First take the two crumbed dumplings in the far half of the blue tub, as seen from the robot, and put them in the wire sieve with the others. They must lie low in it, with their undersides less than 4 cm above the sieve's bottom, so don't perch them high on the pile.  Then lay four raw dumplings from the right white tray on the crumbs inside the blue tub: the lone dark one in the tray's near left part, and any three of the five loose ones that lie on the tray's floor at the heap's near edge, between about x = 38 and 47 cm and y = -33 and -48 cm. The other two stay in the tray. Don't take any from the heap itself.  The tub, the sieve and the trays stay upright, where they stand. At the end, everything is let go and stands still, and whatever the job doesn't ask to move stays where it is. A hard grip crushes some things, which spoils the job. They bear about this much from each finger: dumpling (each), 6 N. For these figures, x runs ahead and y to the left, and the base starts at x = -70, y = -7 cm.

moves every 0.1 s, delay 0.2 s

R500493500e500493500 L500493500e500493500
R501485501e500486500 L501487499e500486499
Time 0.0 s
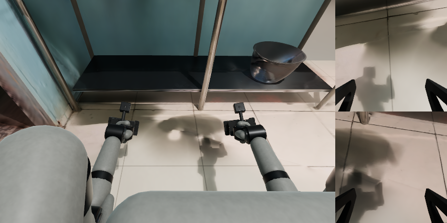C546 R586661381514567573598479501089e575605265 L449661381491567573598518496088e457606264

R501479501e500480501 L501481499e500481499
R500478500e500478500 L501479500e500479500
R500477501e500478500 L501478500e500478500
R500477501e500478501 L501478500e500478500
R500477501e500478500 L501478500e500478500
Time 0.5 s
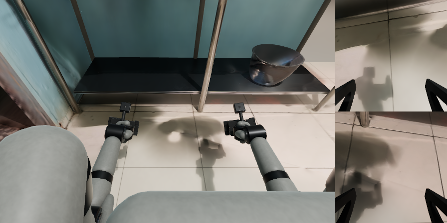C545 R584657385514567573598479500089e573602268 L448657385491567573598518496088e455603268

R501478500e500478500 L501478500e500478500
R501478500e500478500 L501478500e500478500
R500478500e500478500 L501478500e500478500
R500477501e500478500 L501478500e500478500
R500477501e500478500 L501478500e500478500
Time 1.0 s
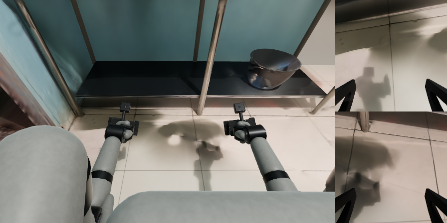C545 R585655384514567573598479500089e573601267 L448655384491567573598518495088e455601267

R500478500e500478500 L501478500e500478500
R501478500e500478500 L501478500e501478500
R501478500e500478500 L501479500e501478500
R500477501e500478501 L500479500e500478500
R500477501e500478501 L499478500e500478500
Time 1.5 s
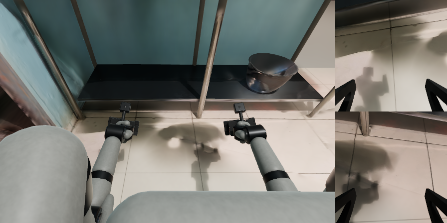C545 R585656383515567573598479499089e573601266 L449655384492567573598518495088e454602267

R500478501e500478500 L499478500e500478500
R501478500e501478500 L499478500e500478500
R500477500e501478500 L500478500e500478500
R500478500e500478500 L500478500e500478500
R501478500e500478500 L499478500e500478500
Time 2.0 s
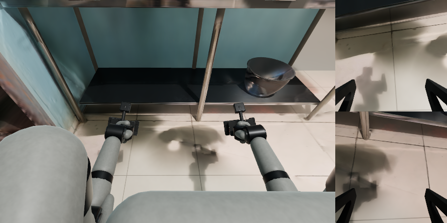C545 R588655386514567573598479500089e576600270 L451655386491567573598518495088e458601269

R501477500e500478500 L500478500e500478500
R500477501e500478500 L500478499e500478500
R500478501e500478501 L499478500e500478500
R500478501e500478500 L500478500e500478500
R500478500e500478500 L500478500e500478500
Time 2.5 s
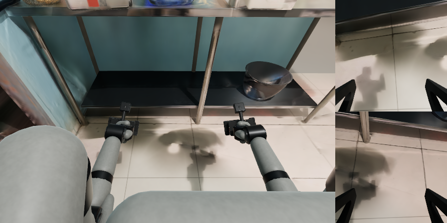C545 R585658381514567573598479500089e574603265 L449658382491567573598518495088e455604264

R501477500e500478500 L500478500e500478500
R501478500e500478500 L500478500e500478500
R500478500e500478500 L500478500e500478500
R500478500e500478500 L500478500e500478500
R500478500e500478500 L500478500e500478500
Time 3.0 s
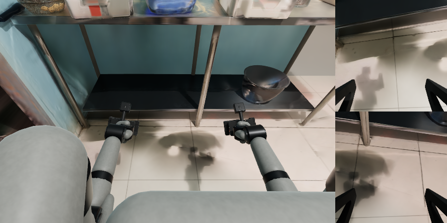C545 R588655387514567573598479500089e577600270 L451655386491567573598518496088e458601269

R500478500e500478500 L500478500e500478500
R500478500e500478500 L500478500e500478500
R500477501e500478500 L500478500e500478500
R500478500e500478500 L500478500e500478500
R500478500e500478500 L500479500e500478500
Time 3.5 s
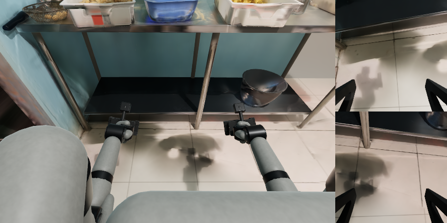C546 R585659382514567573598479500089e574604265 L449659382491567573598518496088e456605265

R500478500e500478500 L500478500e500478500
R500478500e500478500 L500478500e500478500
R500478500e500478500 L500478500e500478500
R500478500e500478500 L500478500e500478500
R499478500e500478500 L500478500e500478500
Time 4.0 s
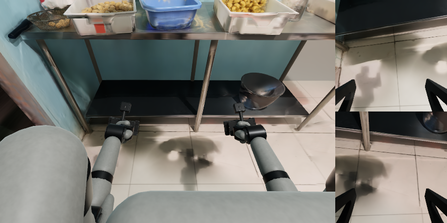C546 R585661383514567573598479500089e573607266 L448661383491567573598518496088e455607266

R499478500e500478500 L500478500e500478500
R500478500e500478500 L500478500e500478500
R500478500e500478500 L500478500e500478500
R500478500e500478500 L500478500e500478500
R500478501e500478501 L500478500e500478500
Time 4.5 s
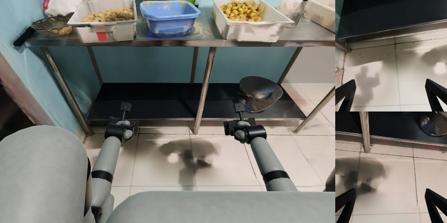C545 R585656384514567573598479500089e573601268 L448656384491567573598518496088e455602267

R500478500e500478500 L500478500e500478500
R500478500e500478500 L500478500e500478500
R500478500e500478500 L500478500e500478500
R500478500e500478500 L500478500e500478500
R500478500e500478500 L500478500e500478500
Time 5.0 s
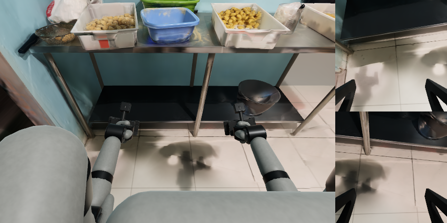C545 R586657385514567573598479500089e574602268 L449657385491567573598518495088e456603268

R500479500e500478500 L500478500e500478500
R500478500e500478500 L500478500e500478500
R500478500e500478500 L500478500e500478500
R500478500e500478500 L500479500e500478500
R500478500e500478500 L500478500e500478500
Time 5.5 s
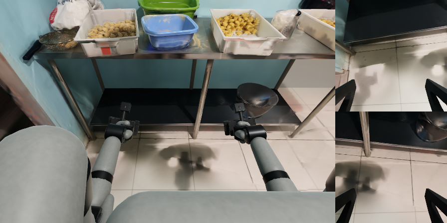C545 R587655387514567573598479500089e576601271 L451655387491567573598518496088e458601270

R500484500e500484500 L500484500e500484500
R500491500e500491500 L500491500e500492500
R500497500e500496500 L500497500e500497500
Re500498500 Le500498500
Re500498500 Le500498500
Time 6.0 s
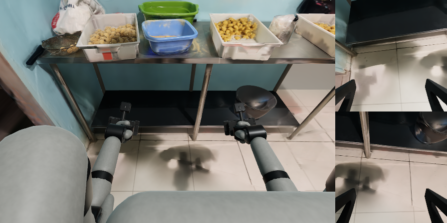C545 R586657384514567573598479500089e574602267 L449657384491567573598518495088e455603267

Re500498500 Le500498500
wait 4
R500492500e500492500 L501492500e500492500
R500485500e500485500 L500485500e500485500
R500480500e500480500 L500480500e500480500
R500478500e500478500 L500479500e500478500
R500478500e500478500 L500479499e500478500
R500478500e500478500 L500478500e500478500
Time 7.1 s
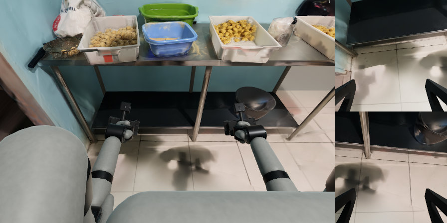C546 R583652384514567573598479500089e571598267 L446652384492568573598518495088e453598267

R500478500e500478500 L501478500e500478500
R500478500e500478500 L500478500e500478500
R500478500e500478500 L500478500e500478500
R500478500e500478500 L500478500e500478500
R500478500e500478500 L500478500e500478500
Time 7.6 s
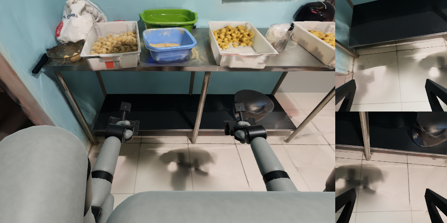C545 R586656381515567573598479498089e573602265 L450656384493568573598517494088e454602267

R500478500e500478500 L500478500e500478500
R500478500e500478500 L500478500e500478500
R500478500e500478500 L500478500e500478500
R500478500e500478500 L500478500e500478500
R500478500e500478500 L500478500e500478500
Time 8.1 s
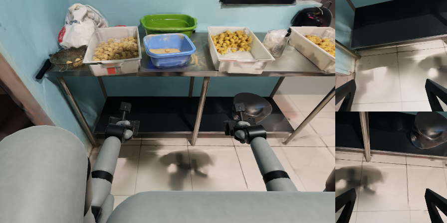C546 R581661379515567573598479499089e569607263 L445661380492568573598517495088e451607263

R500478500e500478500 L500478500e500478500
R500478500e500478500 L500478500e500478500
R500478500e500478500 L500478500e500478500
R500478500e500478500 L500478500e500478500
R500478500e500478500 L500478500e500478500
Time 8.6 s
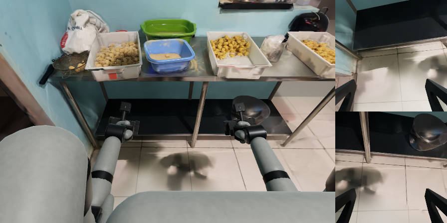C546 R585655384514567573598479500089e573601268 L449655385492568573598517495088e455601268

R500483500e500482500 L500482500e500483500
R500489500e500489500 L500489500e500490500
R500495500e500495500 L500496500e501495500
Re499496500 Le500496500
Re499497500 Le500496501
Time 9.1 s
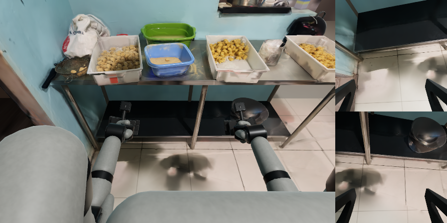C545 R586657384514566573598479500089e574604268 L450657385492567574598517495088e456604267

Re499497500 Le501496500
hold
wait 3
R504491497500495502500 L506492497500504499500
R508483494499489503500 L512484494499509497500
R515471488498481505500 L524473489499517495500
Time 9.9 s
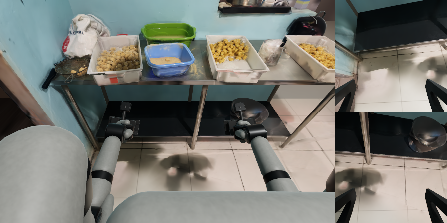C545 R585656384511567574598481502089e578602266 L450656384493567573598517494088e453603266

R523465481497476507500 L530467483498521494500
R529458477496472505500 L534462479497524494500
R527456475495470504500 L535461477497526495500
R526454473495469502500 L536460476497527497500
R525453472495469500500 L535460475497527498500
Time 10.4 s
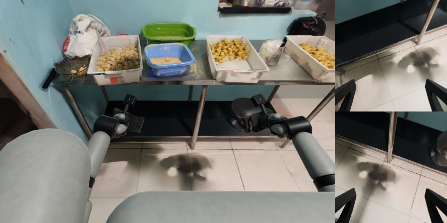C545 R595637375471570566589494545089e599591258 L466639377527569568590506457088e440599261

R525455469495469498500 L535458474497527499500
R525456467494469496500 L533456474497526501500
R527460465493472494500 L533458471497526502500
R525461465494473493500 L532459471497527503500
R519471472495479494500 L530462471498525505500
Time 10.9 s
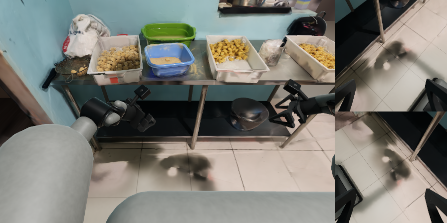C545 R607612360445575536552498585089e617571254 L484619362555572542560500420088e425585263

R514481479496485496500 L529462473498524505500
R506492488498492499500 L522470479498518503500e487461517
R503500495e505485499 L513476487500513502500e490467513
R501501498e504486500 L505486496501506502500
R503500499 L503494499
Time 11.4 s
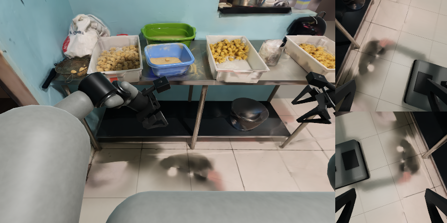C545 R612603352442579519532500595089e621561253 L497604350562577517528499404088e418570270

L502498499
L501499499
L501498499
L502498500
L501498500
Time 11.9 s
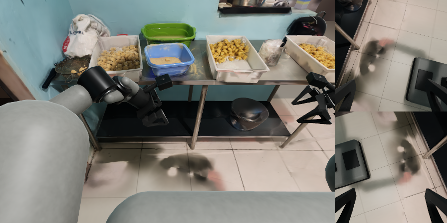C545 R612603352443580519531500595089e622559253 L498603350562577517526500404088e417566272

hold
B505500501
B510500501
B515501500
B518501500
B519501500
B519501500
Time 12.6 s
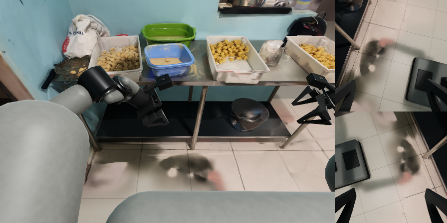C544 R611605355443580519531500595089e620560256 L496604352562577517527499404088e415567274

B519501500
B519501500
B519501500
B519501500
B519501500
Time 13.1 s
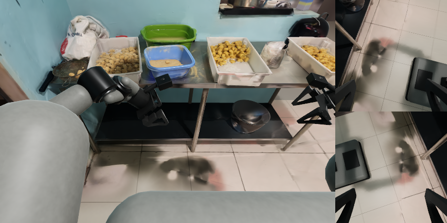C545 R615605353443580518531500595089e625560254 L500605350562577517527499404088e420568271

B519501500
B519502500
B519502500
B519502500
B519501500
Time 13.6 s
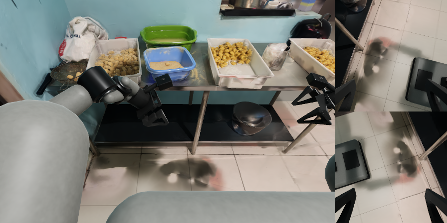C545 R612605351443580519531500595089e622560252 L498604349562577517527499404088e417567271

B519501500
B519501500
B519501500
B519501500
B520501500
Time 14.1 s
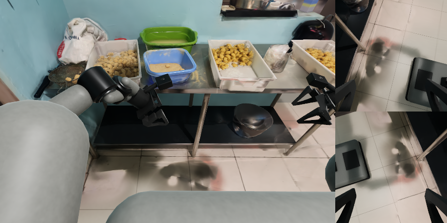C546 R615606352443580518531500595089e625561253 L500606349562577517527499404088e420569271

B520502500
B520502500
B519502500
B519501500
B519501500
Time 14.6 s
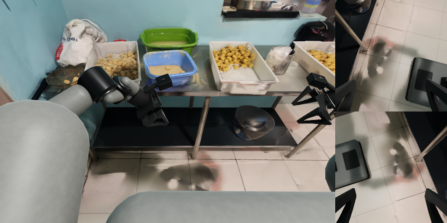C546 R612601350443580519532500595089e621557251 L497601348562577516526499403088e416564271

B519501500
B519501500
B519501500
B519501500
B519502500
